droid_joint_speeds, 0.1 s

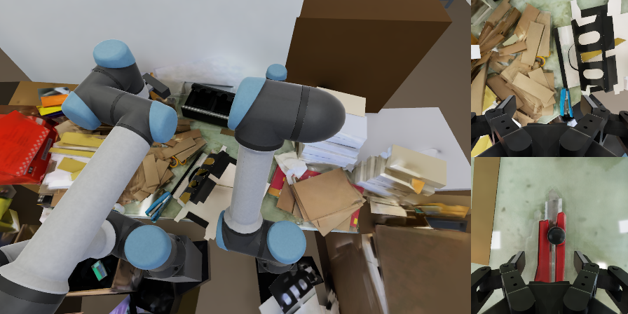R joints -196 -63 109 -135 -90 -102, 579 -224 23, -1 0 -100, 100 -6 -1, 64. L joints -203 -116 115 -89 -91 19, 333 198 312, -1 -2 -100, -67 -74 2, 85. Camera -120 -41 962, 47 -2 -88, -4 -100 1

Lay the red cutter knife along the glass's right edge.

[0.00, 0.00, 0.01, -0.02, 0.00, 0.00, 0.29, 0.00, 0.00, 0.00, 0.00, 0.00, 0.00, 0.00]
